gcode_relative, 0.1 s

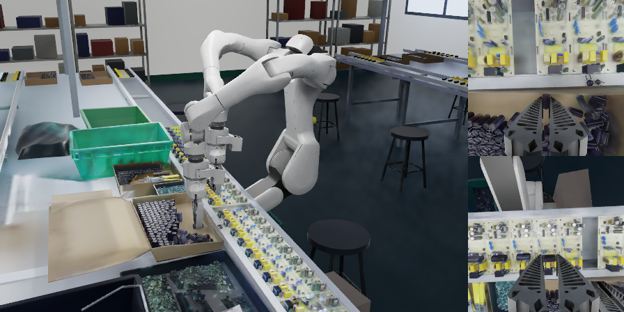R 402 143 79, 4 2 -100, 2 100 2, 34. L 518 301 28, 0 0 -100, 2 100 0, 16. Camera 906 1753 826, -32 -88 -34, -94 34 0

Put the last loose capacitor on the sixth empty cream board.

T1 G91 G1 X-0.3 Y0.1 Z-1.8 A0.0 B0.0 C0.0 S29.5
T2 G91 G1 X0.0 Y0.0 Z0.0 A0.0 B0.0 C0.0 S11.9
